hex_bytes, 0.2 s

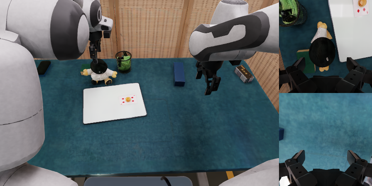R 267 554 547, 0 100 -1, 18 -1 -98, 85. L -192 592 772, -1 100 0, -2 0 -100, 85. Camera 769, 2 74 67, 100 -2 0

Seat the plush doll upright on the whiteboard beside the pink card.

8008008008008008000008017E38E57F07F77AE000
